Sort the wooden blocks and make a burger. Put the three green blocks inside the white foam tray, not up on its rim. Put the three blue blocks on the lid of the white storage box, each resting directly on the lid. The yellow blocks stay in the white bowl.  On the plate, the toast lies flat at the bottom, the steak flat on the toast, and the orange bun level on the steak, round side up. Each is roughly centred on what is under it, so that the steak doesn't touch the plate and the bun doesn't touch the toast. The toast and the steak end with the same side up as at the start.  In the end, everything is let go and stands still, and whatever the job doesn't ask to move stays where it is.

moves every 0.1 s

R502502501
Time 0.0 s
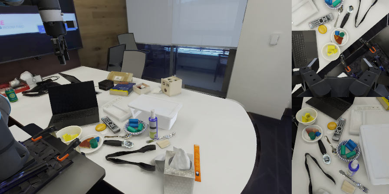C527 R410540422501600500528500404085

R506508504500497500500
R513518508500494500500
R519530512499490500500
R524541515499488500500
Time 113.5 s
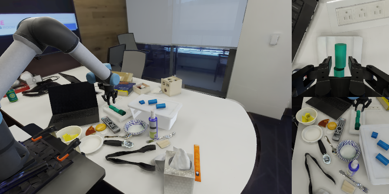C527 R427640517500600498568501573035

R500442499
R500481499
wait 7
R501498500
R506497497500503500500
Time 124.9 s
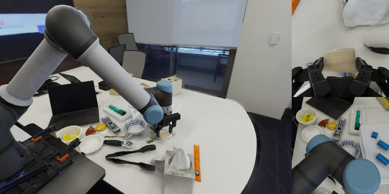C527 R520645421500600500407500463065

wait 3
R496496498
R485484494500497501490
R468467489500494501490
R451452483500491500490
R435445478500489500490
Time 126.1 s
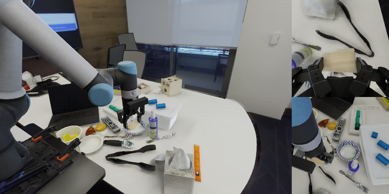C527 R475615407500600500419500442065

R422478479500489500490
R438487483500491500490
R461493489500494500490
R483497495
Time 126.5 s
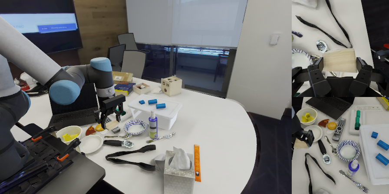C527 R455610402500600500425500434065

R496499499
hold
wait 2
R499504503500498500490
R495515509500492500490
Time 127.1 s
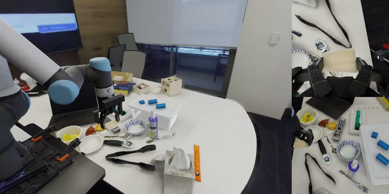C527 R454611403500600500427500432065

R487529518500484500490
R478543526500476500490
R468553531500469500490
R459559532500464500490
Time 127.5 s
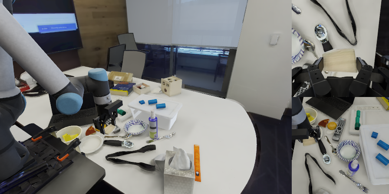C527 R446626412500600500451500413065

R450560529500462500490
R444556525500462500490
R441551519500462500490
R443544514500465501490
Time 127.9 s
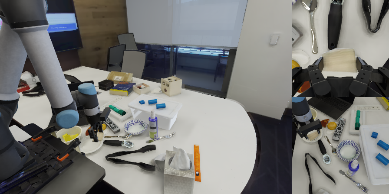C527 R426646421501600500497500400065

R450536508500470501490
R460526504500477500490
R474516501500485500490
R488507500499493500490
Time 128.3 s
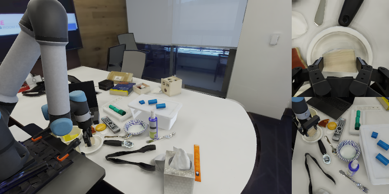C527 R413654423501600501524500403065

R496502500
hold
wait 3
R500502500
R500503500
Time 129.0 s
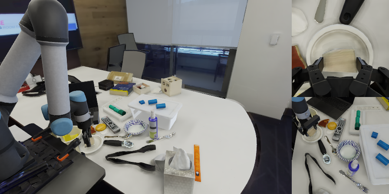C527 R413655423500600500525500403065

R500504500
R500504501
R501504501
R501504501
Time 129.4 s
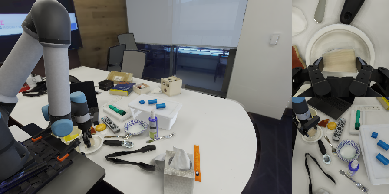C527 R413656423500600500525500403065

R501503500
R500503500
R500503500
R500504500
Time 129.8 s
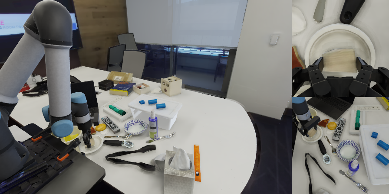C527 R413657423500600500525500403065

R501504500
R501504500
R501503500
R500503500
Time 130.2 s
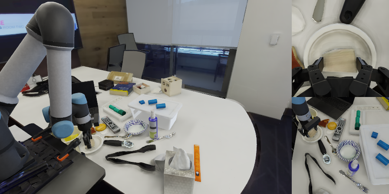C527 R413658423500600500525500403065

R501502500
R501502500
hold
hold
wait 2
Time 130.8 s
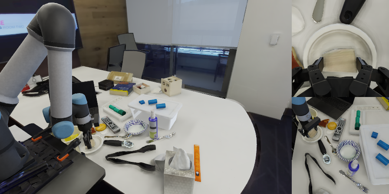C527 R413658423500600500525500403065

R500500500500500500517
R500500500500500500517
R500500500500500500517
R500499500500500500514
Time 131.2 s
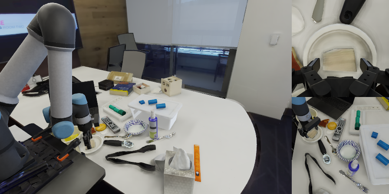C527 R413658423500600500525500403081

hold
hold
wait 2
R501496501
R503485502
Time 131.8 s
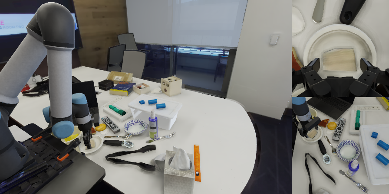C527 R413658423500600500525500403082

R505469504
R505455504
R503448503
R499447500
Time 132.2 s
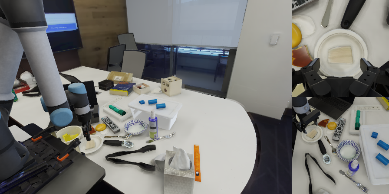C527 R414644424500600500525500403082

R496450498
R495459496
R495474497
R497489498
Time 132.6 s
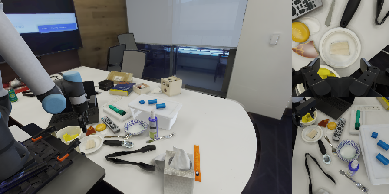C527 R413629423500600500525500403082

R498497500
R499500500
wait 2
R500501502500498500500
R500505508501492500500
R500511518501483501500
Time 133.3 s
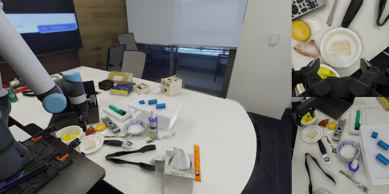C527 R413629424500600500528500404082

R498519527500474501500
R497525534500468501500
R493530538500464501500
R490534540501462501500
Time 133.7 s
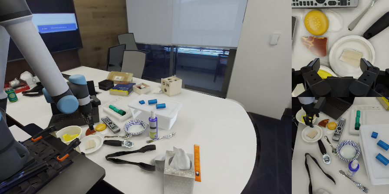C527 R412638437499600500565501424082

R486536539501462501500
R485536534501465501500
R485533529501469501500
R486527522501476500500
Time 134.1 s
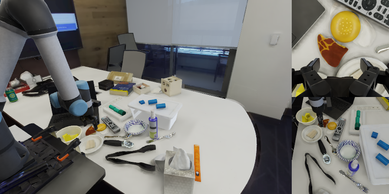C527 R407650448497600501589503455082

R490518514500485500500
R495509507500493500500
R499503502
hold
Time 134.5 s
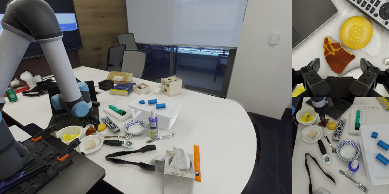C527 R405654451497600501594503467082

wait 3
R500503500
R500505501
R500506501
R500506501
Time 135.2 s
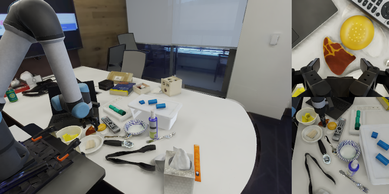C527 R405655451497600501594503467082

R500504500
R500504500
R500503501
R499504500
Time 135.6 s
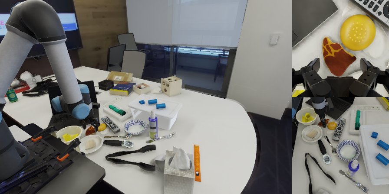C527 R405657451497600501594503467082

R500504501
R500504500
R500503501
R499503500
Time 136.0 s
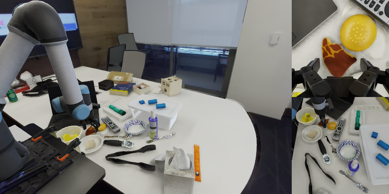C527 R405658451497600501594503467082

R499503500
R500503500
R500503500
R500503500
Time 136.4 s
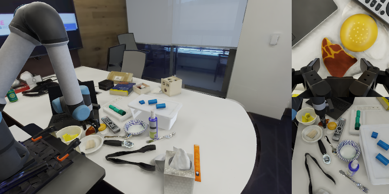C527 R405659451497600501594503467082

R500503500
R500503501
R500503501
R500503501
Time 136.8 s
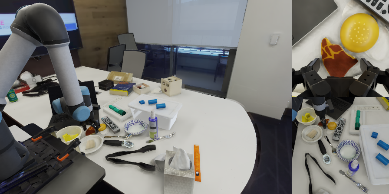C527 R405660451497600501594503467082

hold
hold
hold
hold
R500500500501500500460
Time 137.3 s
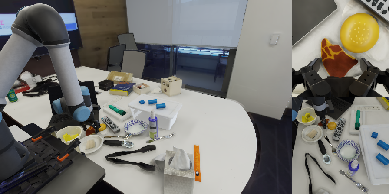C527 R405660451497600501594503467082

R500500500501500500460
R500499500500500500460
R499497499499500500460
R500497499499500500460
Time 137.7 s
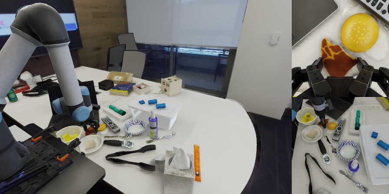C527 R405660451497600501594503467068

R500497499500500500460
R500497500
hold
hold
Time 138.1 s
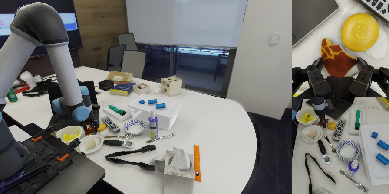C527 R404659451497600501594503467068

hold
R501489501
R501472501
R501465501
R501476500
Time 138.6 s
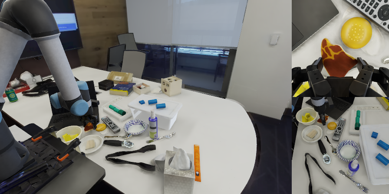C527 R405651452497600502594503467068

R500492500
hold
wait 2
R511500490499509500490
R532500470499528499490
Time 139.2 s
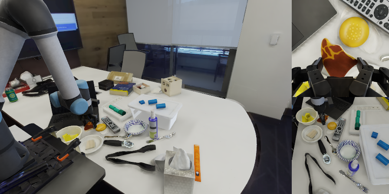C527 R407650449497600501592503461068

R550500450499545498490
R544500453499543498490
R523499474499523499490
R506499493500507500490
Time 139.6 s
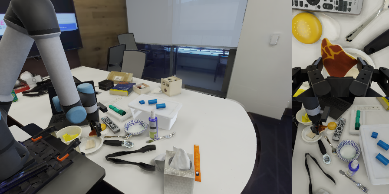C527 R419650436499600500568501427067

hold
hold
hold
R498502490500503499490
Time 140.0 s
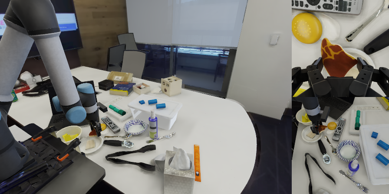C527 R419650436500600501568501426067

R490506469500509499490
R481507451499515499490
R481504455499514500490
R489501476499508500490
